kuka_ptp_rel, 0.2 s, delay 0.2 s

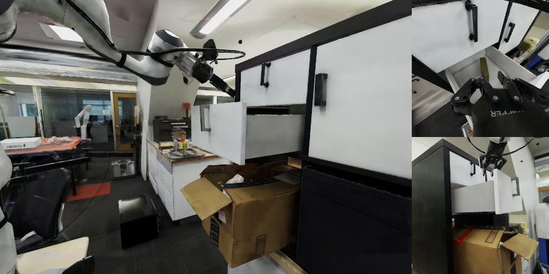R joints 9 -7 7 -106 -51 125 -103, 656 62 607, 65 -49 -58, -61 -79 -2, 43. Camera 256 -471 533, 47 87 -14, 88 -47 0

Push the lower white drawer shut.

PTP_REL {A1 2.14, A2 -7.54, A3 -0.05, A4 -7.09, A5 1.71, A6 0.34, A7 -1.11}
GRIP(8.8)
